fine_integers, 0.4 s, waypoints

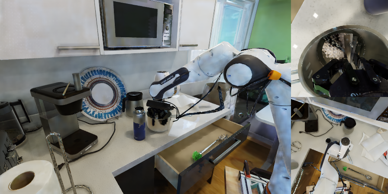R 616 -254 51, 9 -1 -100, 98 20 9, 25. Camera 288 537 551, 43 -83 -36, -89 -46 0
61583,-25419,5054,19410,23724,809,2517

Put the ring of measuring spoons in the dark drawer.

61564,-25307,12429,19436,23677,769,50
